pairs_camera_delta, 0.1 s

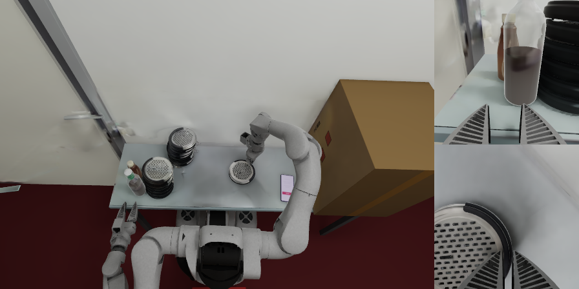R 193 104 1417, -2 53 85, 73 -58 37, 11. L -449 312 1270, -6 -62 78, 100 -3 5, 44. Camera 1295, 3 -53 -85

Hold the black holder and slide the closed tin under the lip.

R: position x=+0 y=+0 z=+0 grip=-2 | L: position x=+0 y=-6 z=+10 rotation rx=+0.0 ry=-0.3 rz=-0.3 grip=+42
